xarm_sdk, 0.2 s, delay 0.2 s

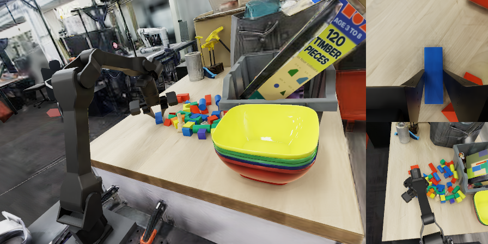R 456 98 19, 29 23 -93, 60 -80 -1, 25. Camera -112 -412 353, 73 51 -46, 46 -86 -21
arm.set_servo_cartesian([456.5, 98.4, 19.4, -179.5, -22.0, 37.0])
arm.set_gripper_position(249)

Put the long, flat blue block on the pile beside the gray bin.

arm.set_servo_cartesian([456.7, 97.5, 31.1, -179.6, -21.9, 37.0])
arm.set_gripper_position(182)
